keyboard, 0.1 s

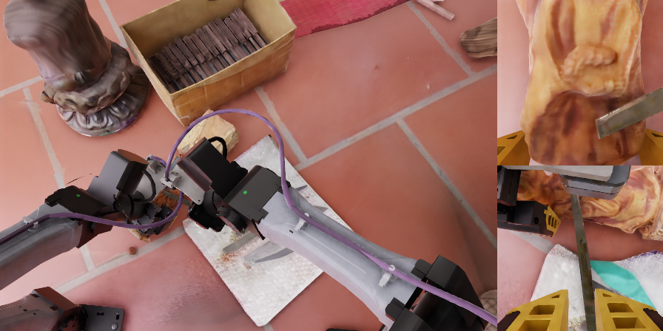R -78 672 192, -41 89 20, 48 2 88, 14. L -190 763 219, 26 91 32, 77 0 -64, 67. Camera 793, 1 93 37, 100 -1 0

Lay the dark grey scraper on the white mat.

R> d8 f16 s1 q1 l1 z22 L> x41
